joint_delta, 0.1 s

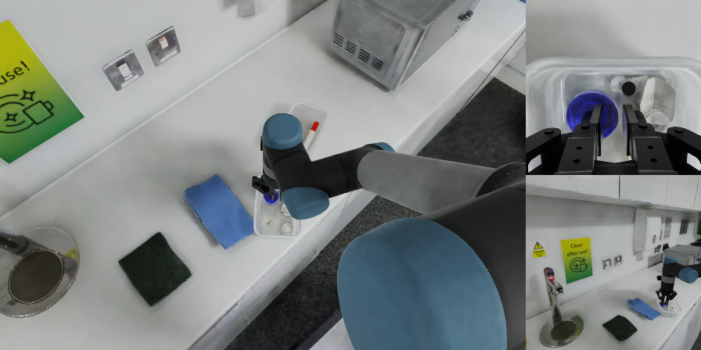R joints -201 -72 123 -142 -90 20, 493 -45 28, 0 0 -100, -66 -75 0, 15. Camera 229 211 832, 37 -29 -88, -63 -78 -1

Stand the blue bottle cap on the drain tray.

R499501500499500499498
